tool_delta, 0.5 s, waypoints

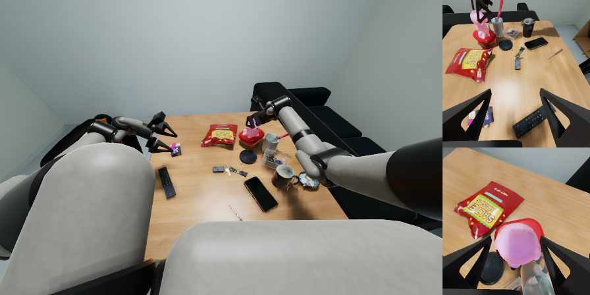R 178 459 650, -34 75 56, 85 0 52, 88. L -213 415 440, 80 60 3, 4 0 -100, 89. Base. Camera 615, 0 71 70, 100 1 0

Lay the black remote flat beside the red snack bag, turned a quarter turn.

R474490443520491477501 L464527494466473531488 B500500500
